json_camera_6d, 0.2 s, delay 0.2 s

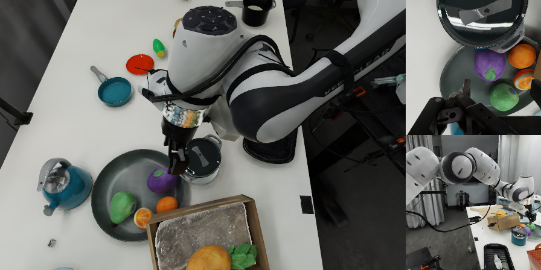R -78 53 567, -26 59 77, 21 81 -55, 74. Camera 677, 0 -45 -89
{"arm": {"position": [-0.078, 0.053, 0.567], "rotation": [0.942, -0.021, 0.335, 0.213, 0.809, -0.548], "gripper": 0.074}}

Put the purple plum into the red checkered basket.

{"arm": {"position": [-0.081, 0.055, 0.569], "rotation": [0.942, -0.017, 0.335, 0.208, 0.813, -0.544], "gripper": 0.074}}
